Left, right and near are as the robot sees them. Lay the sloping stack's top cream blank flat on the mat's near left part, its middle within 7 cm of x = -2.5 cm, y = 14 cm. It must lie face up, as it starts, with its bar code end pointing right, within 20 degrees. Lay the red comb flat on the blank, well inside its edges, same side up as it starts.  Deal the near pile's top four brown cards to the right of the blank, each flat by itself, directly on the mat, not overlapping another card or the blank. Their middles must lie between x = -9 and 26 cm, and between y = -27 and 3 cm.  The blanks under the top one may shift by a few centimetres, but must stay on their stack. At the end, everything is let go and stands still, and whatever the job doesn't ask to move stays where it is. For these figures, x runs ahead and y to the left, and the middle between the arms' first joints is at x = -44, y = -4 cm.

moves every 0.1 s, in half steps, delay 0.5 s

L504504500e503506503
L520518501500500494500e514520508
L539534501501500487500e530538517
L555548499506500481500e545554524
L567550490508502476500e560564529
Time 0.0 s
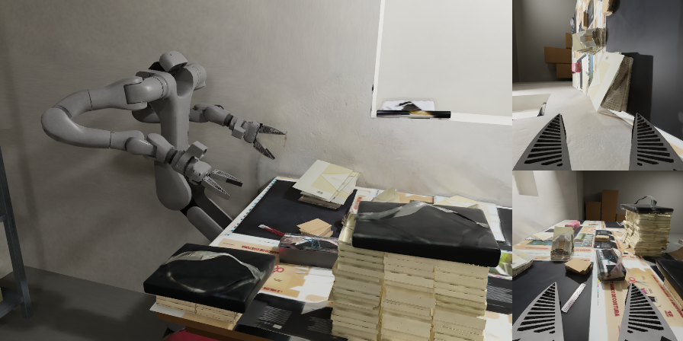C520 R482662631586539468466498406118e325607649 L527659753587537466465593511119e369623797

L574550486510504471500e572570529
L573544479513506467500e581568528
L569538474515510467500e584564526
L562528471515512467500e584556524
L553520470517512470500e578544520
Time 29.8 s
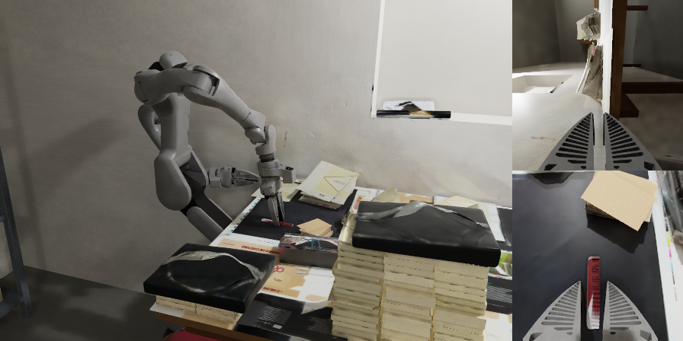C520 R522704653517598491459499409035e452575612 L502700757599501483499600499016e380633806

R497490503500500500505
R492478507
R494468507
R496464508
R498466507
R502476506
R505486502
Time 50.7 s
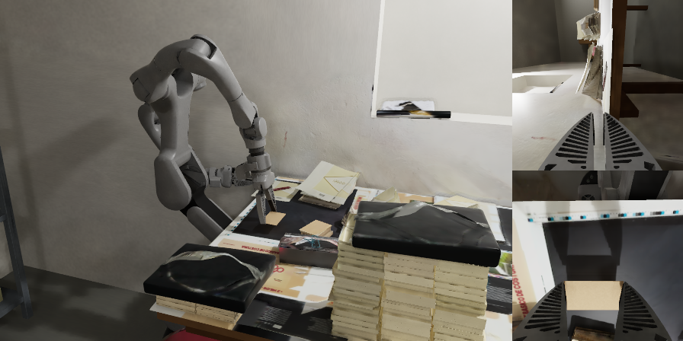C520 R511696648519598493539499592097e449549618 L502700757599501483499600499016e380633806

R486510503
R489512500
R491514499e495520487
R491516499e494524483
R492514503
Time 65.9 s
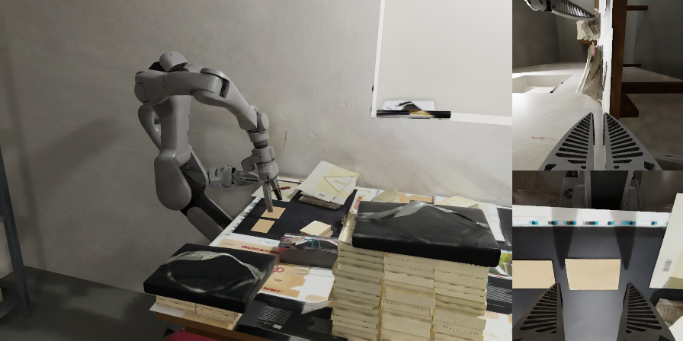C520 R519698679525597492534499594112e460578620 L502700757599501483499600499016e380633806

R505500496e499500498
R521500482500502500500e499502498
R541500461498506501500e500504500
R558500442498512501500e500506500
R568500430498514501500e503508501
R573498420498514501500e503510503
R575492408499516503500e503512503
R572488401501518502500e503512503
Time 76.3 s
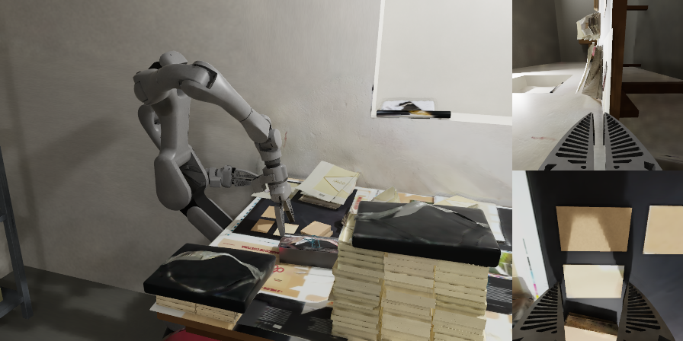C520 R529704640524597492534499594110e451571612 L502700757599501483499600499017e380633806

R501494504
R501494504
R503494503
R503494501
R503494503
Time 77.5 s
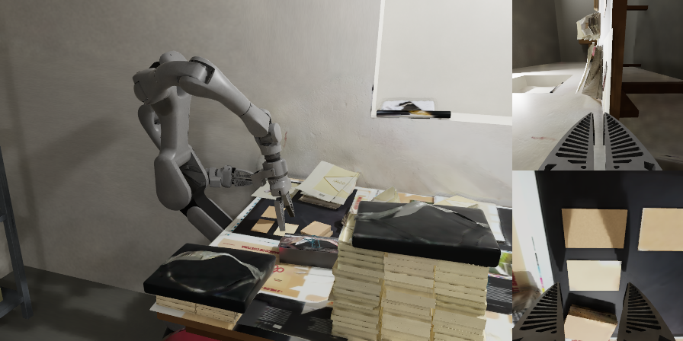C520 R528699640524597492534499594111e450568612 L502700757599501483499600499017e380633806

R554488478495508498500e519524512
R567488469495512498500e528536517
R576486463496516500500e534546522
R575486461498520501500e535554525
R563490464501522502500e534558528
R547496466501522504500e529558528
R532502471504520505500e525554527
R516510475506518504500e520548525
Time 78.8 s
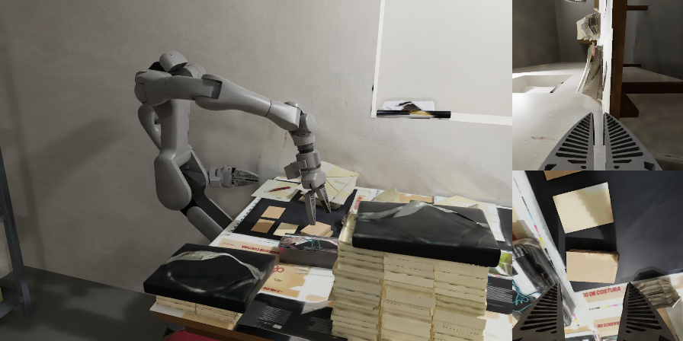C520 R557688627524596484556500583111e461584621 L502700757599501483499600499017e380633806

R494510500
R494510500
R496508500
R498504501
hold
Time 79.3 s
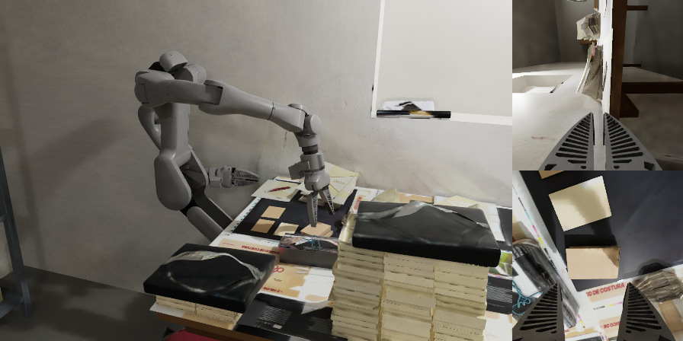C520 R558688625521597485561499579111e463588623 L502700757599501483499600499017e380633806

hold
hold
R500518500e501508502
R500550500e503526508
R499558496e503530509
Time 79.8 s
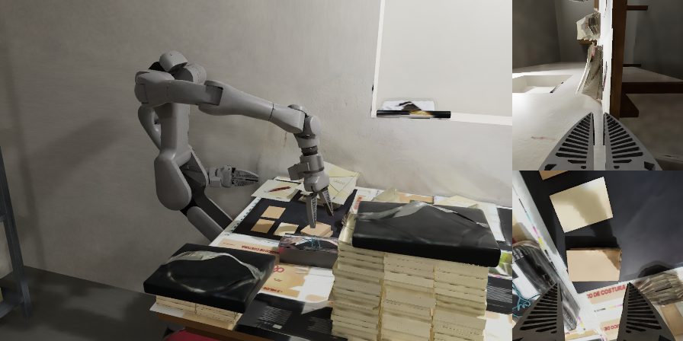C520 R558689625521597485561499579111e463589623 L502700757599501483499600499017e380633806

R499534496e501518504
R501508497
R503498497
R503498497
R503498497
R503498497
hold
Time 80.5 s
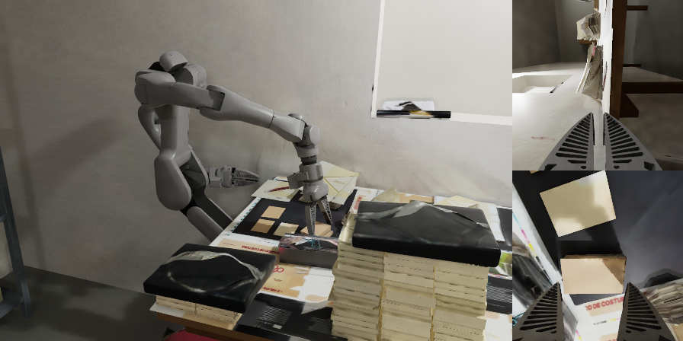C520 R557698625520597486561499579111e463593625 L502700757599501483499600499017e380633806

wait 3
R500500500500498500495
R500500500500498500495
R499500503500500500495
R499500503500500500495
R500500500500500500495
R501498497500500500495
R500500500500500500495
R499500503500498500495
R499500503500500500495
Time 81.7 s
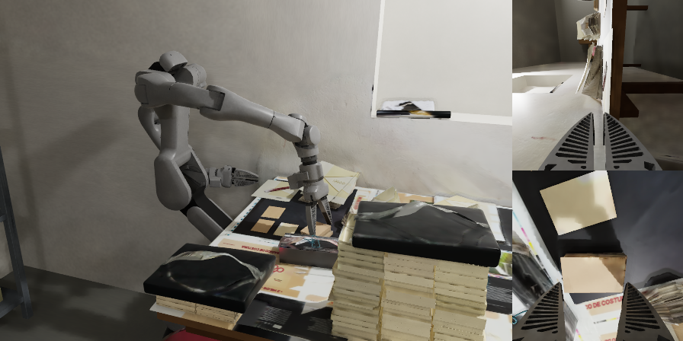C520 R558698625521597485561499580107e463593625 L502700757599501483499600499017e380633806

R501498497500500500495
R501498497500500500495
R500500500500500500495
R501488502500500500509
R501476502
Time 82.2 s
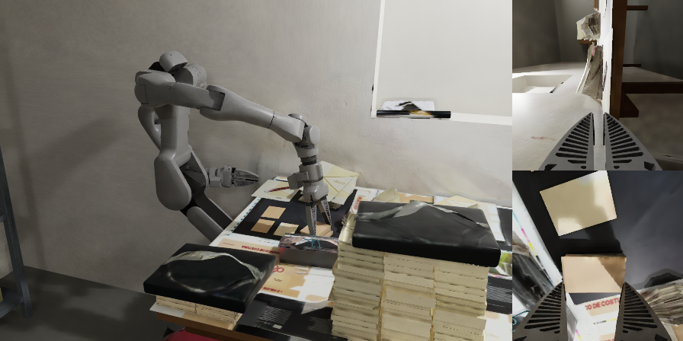C520 R557698625521597485560499580098e463593625 L502700757599501483499600499017e380633806

R502474499
R504484499
R503492497
R502496499
R502496499
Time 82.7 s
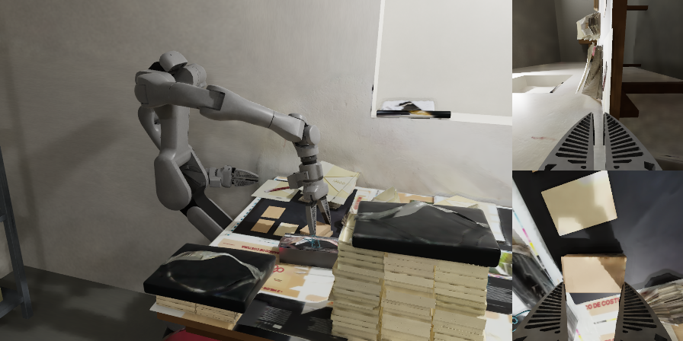C520 R557697625520597485560500580097e463592625 L502700757599501483499600499017e380633806

R502496499
R502496499
hold
hold
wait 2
R501498515500496500500e499494498
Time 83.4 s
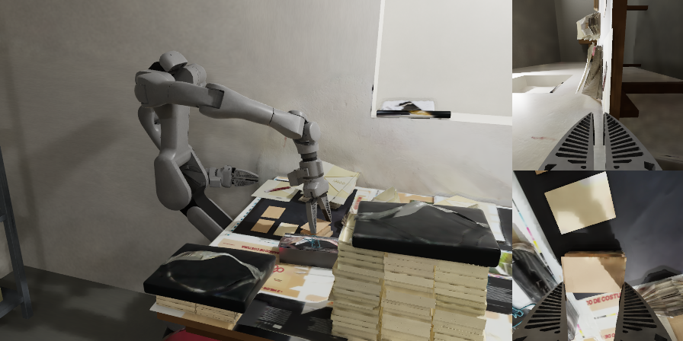C520 R557695625521597485561500580097e463591624 L502700757599501483499600499017e380633806

R502494551501490497500e501478497
R493494590501482497500e501460497
R483494609499478498500e502448499
R469498605497476499500e503444501
R461502585498480501500e500448500
R468500552500488500500e498464501
R488498519e497482499
hold
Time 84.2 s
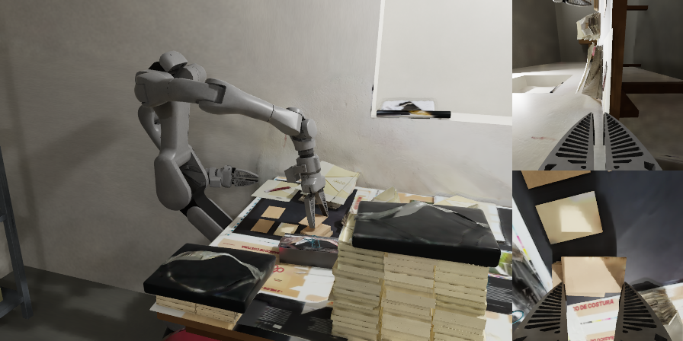C520 R556694637522597488554499584097e463586623 L502700757599501483499600499017e380633806

R500502496
R499504496
R500504496
R501502497
hold
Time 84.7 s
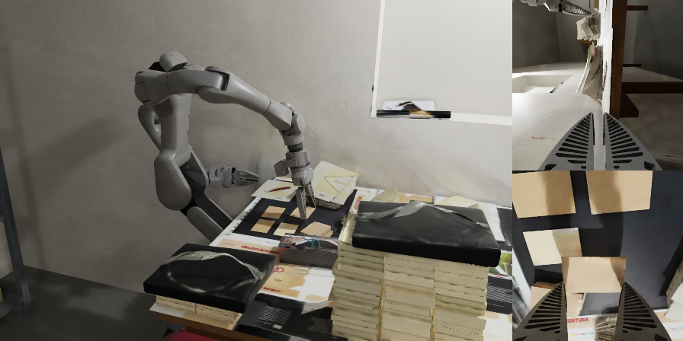C520 R549694652523597490543499590097e463577624 L502700757599501483499600499017e380633806

hold
R487526535498494501500e507518506
R468564604498482501500e515550518
R457572631501478502500e517562523
R466548581503488503500e509538514
R486518525
R500502504
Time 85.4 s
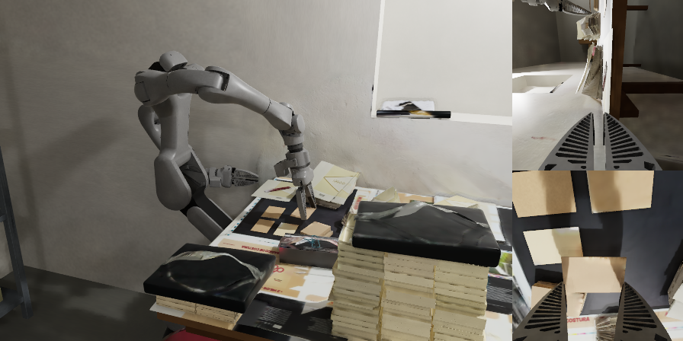C520 R549694652524597489543499590097e463578624 L502700757599501483499600499017e380633806

R499502503
hold
hold
hold
hold
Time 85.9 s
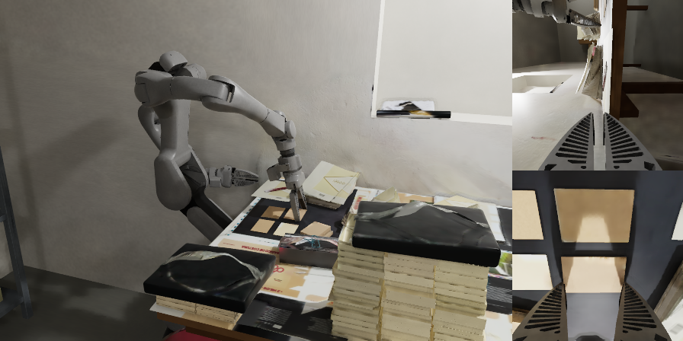C520 R544704669524597492534499594097e466585627 L502700757599501483499600499017e380633806

hold
R501498502500500500517
R501498502500500500517
R501486502500500500511
R500474500
R500466500
R501464497
R501464497
R501462497
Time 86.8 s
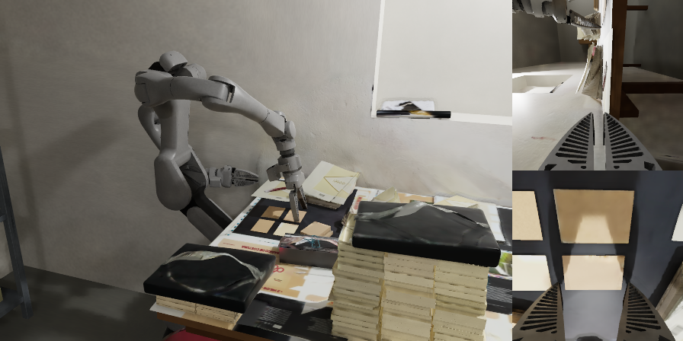C520 R544704669524597492534499594111e466585627 L502700757599501483499600499017e380633806

R502468499
R502468499
R499466498
R501464497
R501464497
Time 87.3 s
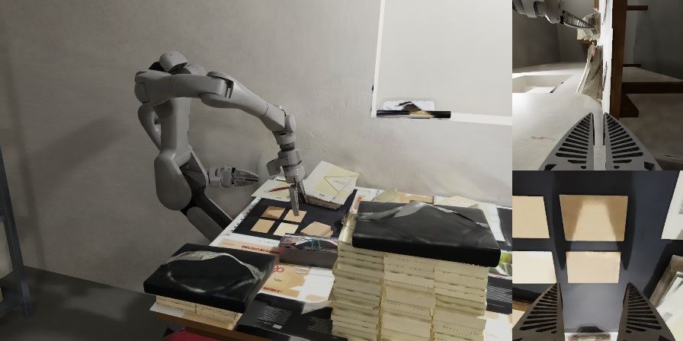C520 R543697669524597492534499594112e465581626 L502700757599501483499600499017e380633806

R501462497
R501462497
R502468499
R500480500
R499490498
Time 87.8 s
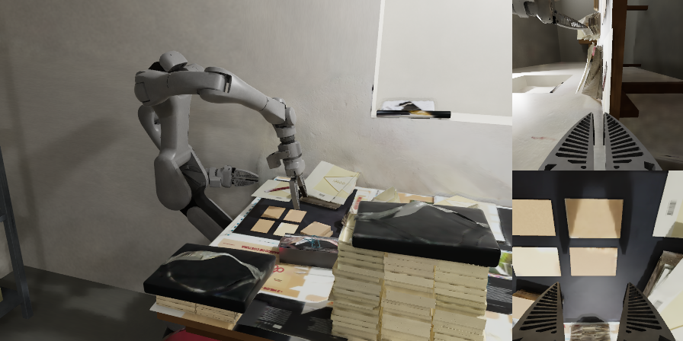C520 R544690669524597492534499594112e464578625 L502700757599501483499600499017e380633806

R499494498
R499496498
R500496500
R500496500
R499496498
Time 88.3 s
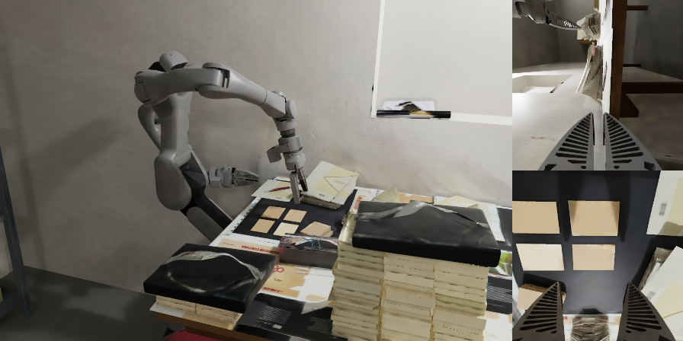C520 R544685669524597492534499594112e464575625 L502700757599501483499600499017e380633806

hold
hold
hold
hold
hold
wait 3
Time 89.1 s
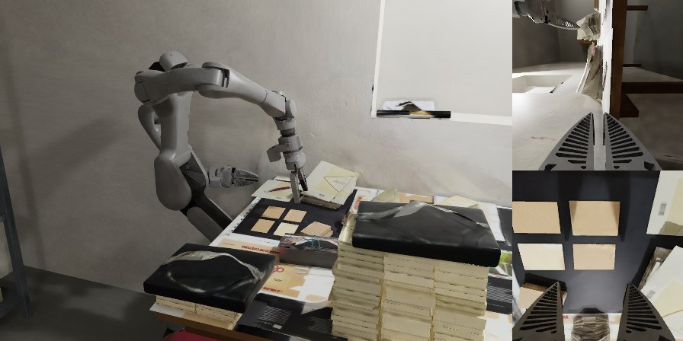C520 R544684669524597492534499594112e464574624 L502700757599501483499600499017e380633806

hold
hold
hold
hold
hold
